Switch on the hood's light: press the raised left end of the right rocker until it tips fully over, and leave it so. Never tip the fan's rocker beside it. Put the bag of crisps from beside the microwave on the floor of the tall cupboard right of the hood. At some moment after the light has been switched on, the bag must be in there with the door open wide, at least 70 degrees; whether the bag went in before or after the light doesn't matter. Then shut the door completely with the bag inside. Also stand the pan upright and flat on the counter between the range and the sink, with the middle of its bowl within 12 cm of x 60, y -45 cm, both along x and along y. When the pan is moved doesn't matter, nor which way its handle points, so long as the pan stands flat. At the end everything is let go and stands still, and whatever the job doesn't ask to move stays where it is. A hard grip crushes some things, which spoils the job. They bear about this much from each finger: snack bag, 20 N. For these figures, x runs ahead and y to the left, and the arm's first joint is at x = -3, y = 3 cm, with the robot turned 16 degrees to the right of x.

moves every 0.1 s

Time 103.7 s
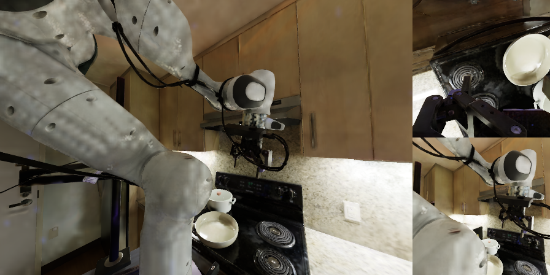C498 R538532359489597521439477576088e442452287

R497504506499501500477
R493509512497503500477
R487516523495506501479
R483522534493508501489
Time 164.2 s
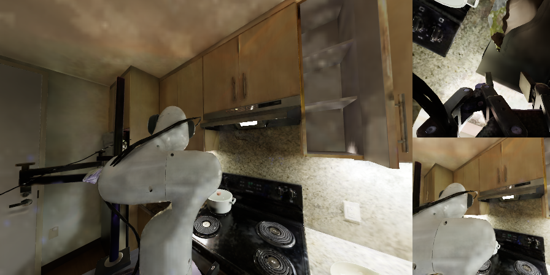C498 R455587515550536579417544533039e462481388

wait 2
R499502502
R499501502
R499501502
R499501502
R499501502
R499501502
R499501502
R500501502
R500501502
R500501502
R500501502
R500502502
R500502502
R500502502
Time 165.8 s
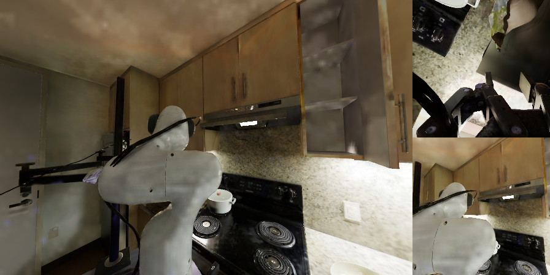C498 R455587515550536579417544533039e462481388

R500502501
R500502501
hold
hold
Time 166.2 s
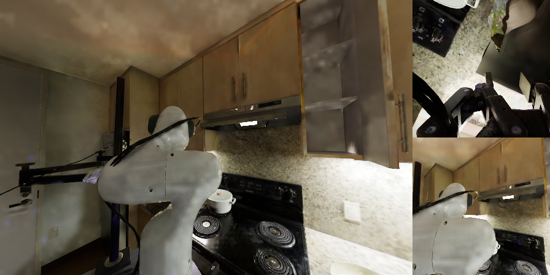C498 R455587515550536579417544533039e462481388

hold
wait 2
R506506508500499499500
R511511515499498499500
R516517522499497499500
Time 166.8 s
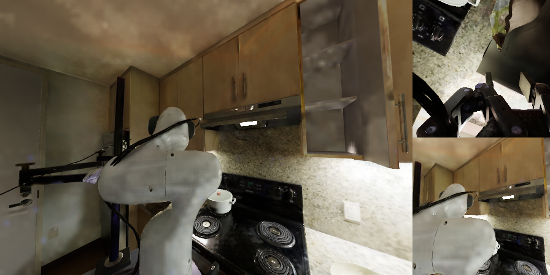C498 R457588517550535579417545533039e462483389

R518522526498496500500
R518525528498496501500
R517525529498496501500
R515525526498496501500
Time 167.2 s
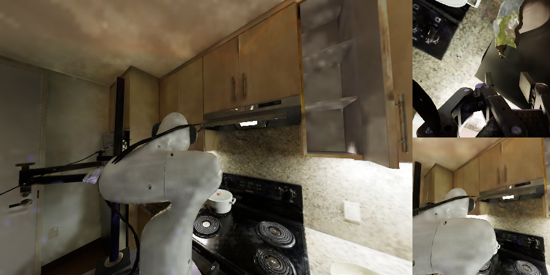C498 R464594524548535581417546530039e465490393

R513525524498497501500
R511524520498497501500
R510523518498498501500
R510523516498498501500
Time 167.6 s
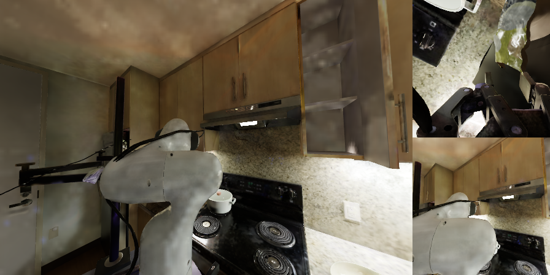C498 R468600528547535581416546529039e467498395

R510523514
R509518511497501502500
R508514507497504502500
R505509505497504502500
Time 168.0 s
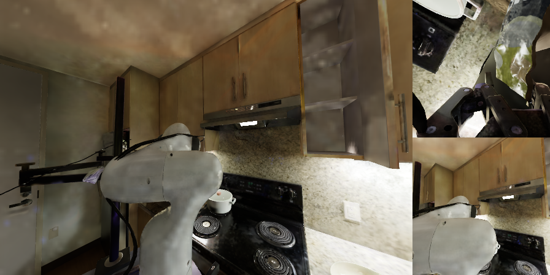C498 R471604531548535580417547530039e468503397

R502506503497503502500
R500504501497502502500
R500504500497502502500
R500504499497502502500
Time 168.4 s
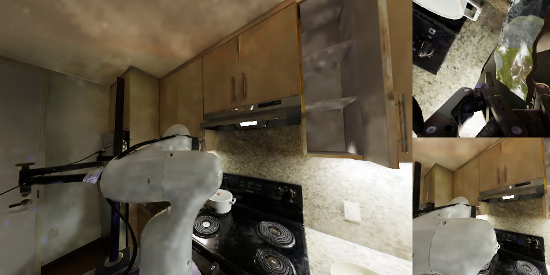C498 R471605532549535579417547531039e468505397

R500504499497502502500
R500503499498501502500
R500503499
R501502499
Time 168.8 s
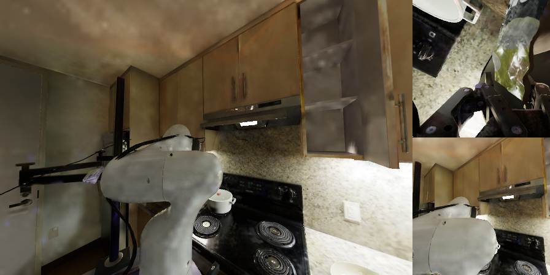C498 R471605532550537578417546531039e468505397

hold
hold
hold
hold
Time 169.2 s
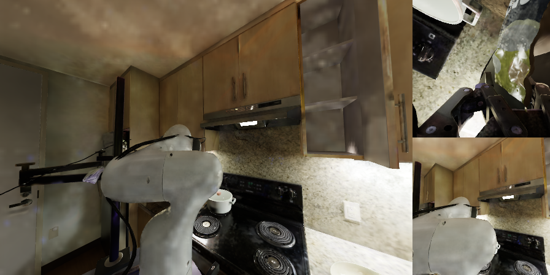C498 R472606531550538578417546531039e469505397

hold
R499500500500500500477
R500499500500500500476
R500499500500500500479
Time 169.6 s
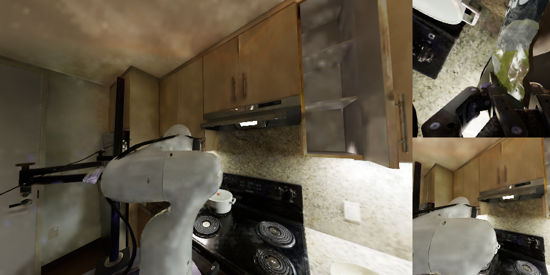C498 R471606531550538578417546531023e469505397

R500499500500500500488
hold
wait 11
R500495500
R500491499
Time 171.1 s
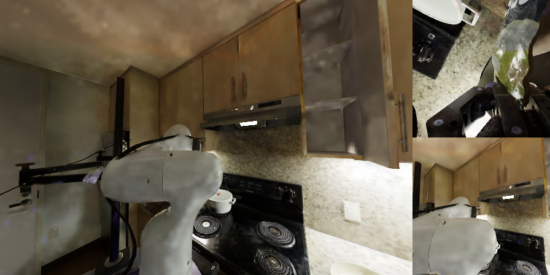C498 R471606531550538578417546531016e469505397

R499482499499500499500
R499474498
R498463496
R497455492499500499500
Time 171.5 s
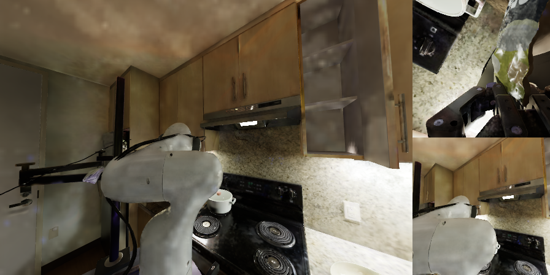C498 R471600533550538578417547531016e469501396

R498449483496501499500
R498444476494501500500
R500441466492502500500
R502440458490503500500
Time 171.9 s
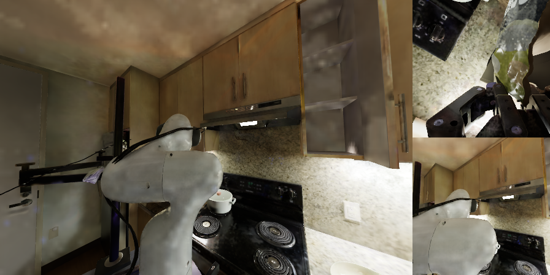C498 R470585530551542575418548530016e469489393

R505440452489503500500
R505440449489504501500
R506440447488504501500
R507440447488504500500
